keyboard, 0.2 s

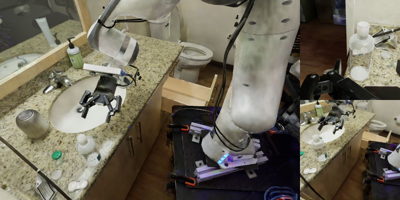R -195 474 346, -21 35 -91, -97 1 23, 88. Camera 608, 0 73 68, 100 0 0

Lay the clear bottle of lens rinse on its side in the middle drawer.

> a2 f7 s12
